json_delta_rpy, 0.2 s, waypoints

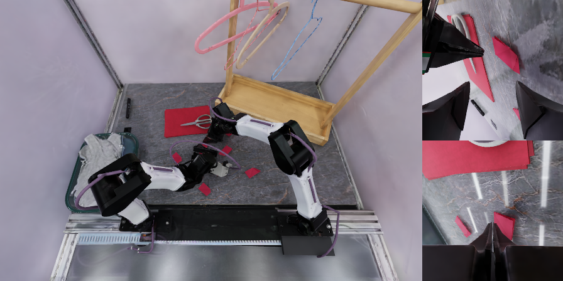R 368 86 38, 27 54 -80, -15 -80 -58, 0. L 295 106 57, 78 -20 -59, -58 11 -81, 57. Camera -99 27 857, 49 4 -87, 3 -100 -3

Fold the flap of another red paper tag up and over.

{"right": {"position": {"x": -0.1, "y": -1.2, "z": -1.9}, "rotation": {"roll": -0.3, "pitch": 0.2, "yaw": -0.4}}, "left": {"position": {"x": -0.2, "y": 1.1, "z": -6.8}, "rotation": {"roll": 0.4, "pitch": 0.3, "yaw": -0.1}, "grip": 0.69}}
